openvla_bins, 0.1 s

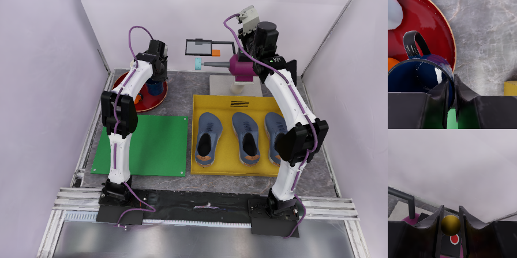R 218 -358 813, -8 -78 62, 89 -34 -31, 22. L -156 -243 1015, 4 -12 99, 100 7 -3, 7. Camera 903, 2 -50 -86

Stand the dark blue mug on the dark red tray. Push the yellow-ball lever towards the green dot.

126 129 128 128 136 123 0 125 131 137 127 128 129 0
